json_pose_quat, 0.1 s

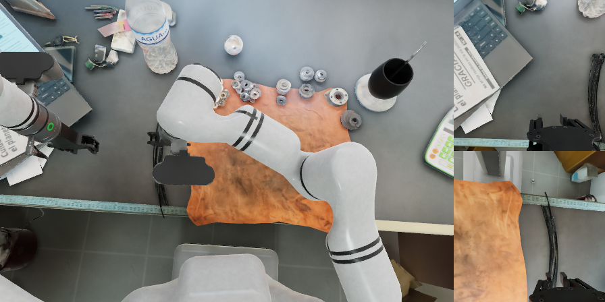R 347 145 74, 10 27 -96, -6 96 27, 21. L 323 319 101, 0 0 -100, 1 -100 0, 39. Camera 151 10 739, 26 0 -96, 2 -100 1
{"right": {"position": [0.347, 0.145, 0.074], "rotation": [0.053, -0.021, 0.989, 0.137], "gripper": 0.021}, "left": {"position": [0.323, 0.319, 0.101], "rotation": [0.001, 1.000, 0.006, 0.002], "gripper": 0.039}}

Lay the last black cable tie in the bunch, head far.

{"right": {"position": [0.349, 0.118, 0.093], "rotation": [0.058, -0.017, 0.989, 0.136], "gripper": 0.035}, "left": {"gripper": 0.040}}
